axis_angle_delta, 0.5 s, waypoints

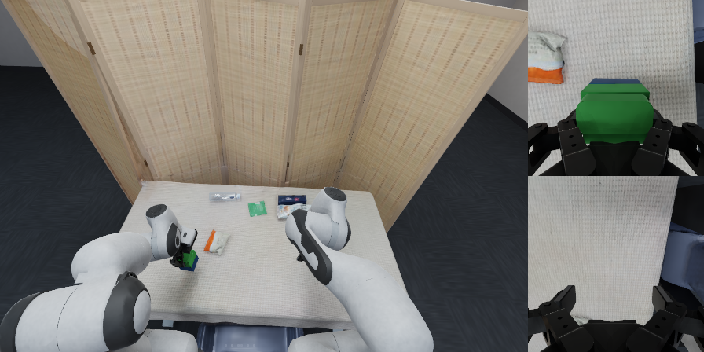R 346 -191 279, -2 21 -98, -100 2 3, 85. L 368 278 140, -2 -10 -99, -99 15 1, 60. Camera -114 -40 1139, 70 -1 -71, 1 -100 2

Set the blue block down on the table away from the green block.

right position: 5.1 14.9 -6.9; rotation: 1.00 -0.05 0.02 30.7
left position: 2.8 -20.6 3.5; rotation: -0.98 0.07 0.21 36.6; gripper: 2.0
